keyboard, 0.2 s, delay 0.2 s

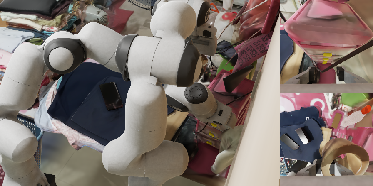R 188 883 1055, -10 96 -26, 94 0 -35, 14. L 268 1001 845, 35 86 37, 84 -10 -54, 43. Camera 1228, 0 72 70, 100 0 0

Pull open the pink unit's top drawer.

R> x7 L> d5 f5 w5 e1 x1
